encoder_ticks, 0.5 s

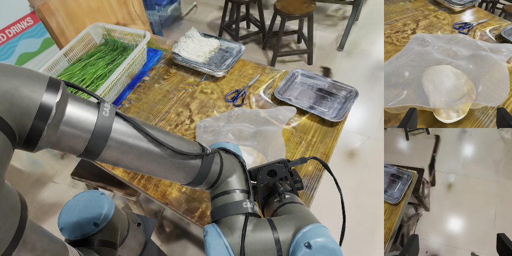R joints -73 -54 -110 -79 83 15, 374 -430 437, 49 0 -87, 1 -100 0, 88. L joints -156 -97 -130 -47 140 -102, 229 29 133, 70 35 -63, 51 -86 9, 88. Camera -101 0 768, 54 31 -79, 31 -94 -15
1220,1428,796,1152,2993,2215,88,269,947,566,1513,3638,890,88

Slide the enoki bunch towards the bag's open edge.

1220,1428,796,1152,2993,2215,88,267,912,555,1557,3638,887,88
